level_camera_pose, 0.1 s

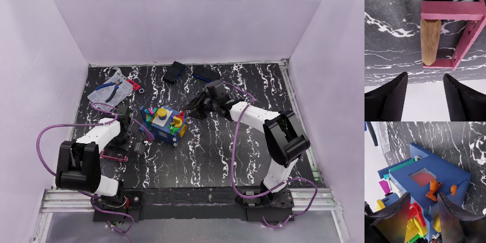R 16 842 541, -62 64 45, 57 76 -30, 37. L -324 907 406, -25 97 4, -19 -1 -98, 47. Camera 962, -1 87 50, 100 1 0
R504710385438564545557576470037 L419727352475597504481499402047

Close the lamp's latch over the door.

R504710386438564546557577471037 L419727350475597502480497402047
